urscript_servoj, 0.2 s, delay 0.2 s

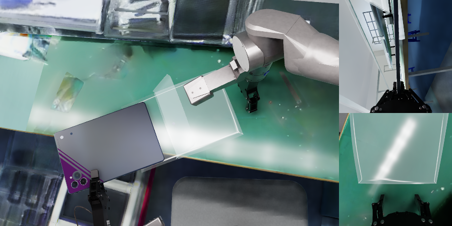R joints 80 18 -108 -81 18 35 58, 395 -11 14, -4 10 -99, 92 38 0, 70. L joints 61 10 -1 -98 74 14 52, 189 337 26, 97 23 -3, -5 10 -99, 7. Camera 147 3 850, 23 19 -96, 5 -98 -18
servoj([1.4043, 0.3106, -1.8817, -1.4203, 0.3224, 0.6186, 1.0092]) # right
rq_move(0) # right
servoj([1.0714, 0.1670, -0.0153, -1.7079, 1.2973, 0.2525, 0.9105]) # left
rq_move(229) # left

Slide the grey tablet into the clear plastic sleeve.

servoj([1.0652, 0.1666, 0.0163, -1.7247, 1.3090, 0.2953, 0.9043]) # left
rq_move(255) # left
